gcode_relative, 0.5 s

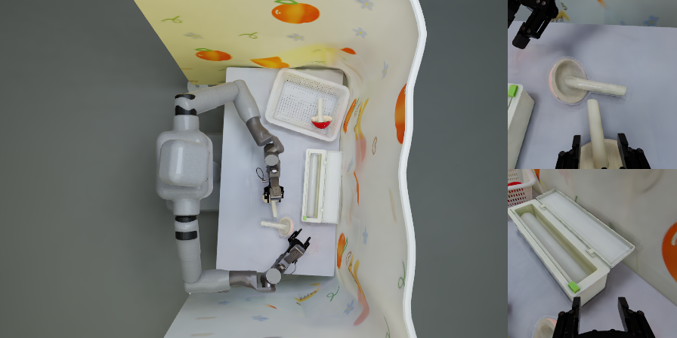R 480 -310 144, 59 62 -51, 72 -69 0, 46. L 348 -148 115, 2 -76 -65, -100 -4 2, 45. Camera 280 -67 1999, -1 3 -100, 100 -1 -1

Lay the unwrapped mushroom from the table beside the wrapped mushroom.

M2
